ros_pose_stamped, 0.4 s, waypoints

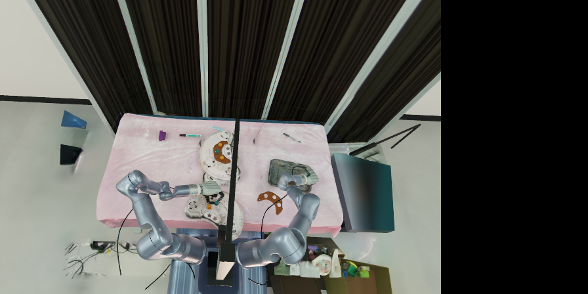R 472 -472 23, 43 24 -87, 47 -88 -1, 16, tips -18 97 114, -36 116 137, -40 79 98, -50 82 79, -68 78 74. L 276 32 92, -49 -29 -83, 52 -86 -1, 16, tips -11 95 111, 6 114 138, 15 78 86, 28 81 72, 46 79 68. Camera -146 24 1382, 51 0 -86, 4 -100 3
right_pose: {position: {x: 0.4719, y: -0.4723, z: 0.0227}, orientation: {x: -0.938, y: -0.234, z: -0.248, w: 0.067}}
right_gripper: {position: 0.0160}
right_thumb: {thumb_x: -0.0184, thumb_y: 0.0972, thumb_z: 0.1139}
right_index: {index_x: -0.0358, index_y: 0.1156, index_z: 0.1370}
right_middle: {middle_x: -0.0398, middle_y: 0.0786, middle_z: 0.0977}
right_ring: {ring_x: -0.0505, ring_y: 0.0824, ring_z: 0.0787}
right_little: {little_x: -0.0682, little_y: 0.0780, little_z: 0.0738}
left_pose: {position: {x: 0.2759, y: 0.0317, z: 0.0919}, orientation: {x: 0.920, y: 0.257, z: -0.285, w: 0.075}}
left_gripper: {position: 0.0163}
left_thumb: {thumb_x: -0.0108, thumb_y: 0.0946, thumb_z: 0.1106}
left_index: {index_x: 0.0060, index_y: 0.1141, index_z: 0.1382}
left_middle: {middle_x: 0.0148, middle_y: 0.0776, middle_z: 0.0863}
left_ring: {ring_x: 0.0276, ring_y: 0.0806, ring_z: 0.0723}
left_little: {little_x: 0.0460, little_y: 0.0788, little_z: 0.0682}

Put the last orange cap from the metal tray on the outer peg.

right_pose: {position: {x: 0.4719, y: -0.4724, z: 0.0228}, orientation: {x: -0.937, y: -0.235, z: -0.248, w: 0.066}}
right_gripper: {position: 0.0085}
left_pose: {position: {x: 0.2657, y: 0.0177, z: 0.0825}, orientation: {x: 0.915, y: 0.244, z: -0.310, w: 0.083}}
left_gripper: {position: 0.0088}
left_thumb: {thumb_x: -0.0108, thumb_y: 0.0945, thumb_z: 0.1109}
left_middle: {middle_x: 0.0148, middle_y: 0.0776, middle_z: 0.0862}
left_ring: {ring_x: 0.0275, ring_y: 0.0806, ring_z: 0.0722}
